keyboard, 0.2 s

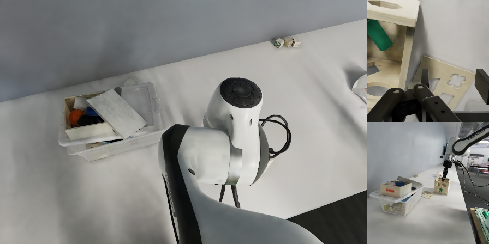R 69 646 298, -7 99 14, -91 -1 -42, 55. Camera 811, 0 84 54, 100 0 0

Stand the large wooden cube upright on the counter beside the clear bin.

> d27 r8 w5 i1 e2 x1
